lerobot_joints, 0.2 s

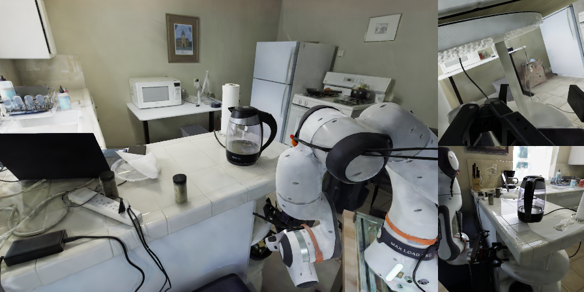R joints 38 56 -9 -138 -91 89 33, 408 -106 430, 55 -82 14, -75 -56 -35, 70. Camera 263 686 1044, 44 -80 -42, -87 -50 3
{"j1.pos": 38.1, "j2.pos": 55.8, "j3.pos": -8.6, "j4.pos": -137.8, "j5.pos": -90.8, "j6.pos": 88.9, "j7.pos": 33.5, "grip.pos": 79}

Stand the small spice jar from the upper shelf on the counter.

{"j1.pos": 39.1, "j2.pos": 66.3, "j3.pos": -14.4, "j4.pos": -132.0, "j5.pos": -101.1, "j6.pos": 86.7, "j7.pos": 40.3, "grip.pos": 80}
